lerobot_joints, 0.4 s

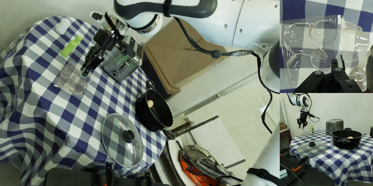R joints 13 35 13 -101 1 112 -60, 486 266 120, -42 -2 -91, -90 10 42, 36. Camera 6 495 508, 63 -63 -45, -14 -67 73
{"j1.pos": 13.1, "j2.pos": 34.9, "j3.pos": 13.2, "j4.pos": -101.3, "j5.pos": 1.3, "j6.pos": 112.5, "j7.pos": -59.7, "grip.pos": 41}

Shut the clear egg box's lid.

{"j1.pos": 11.8, "j2.pos": 41.3, "j3.pos": 14.7, "j4.pos": -92.5, "j5.pos": 3.1, "j6.pos": 107.7, "j7.pos": -62.9, "grip.pos": 77}
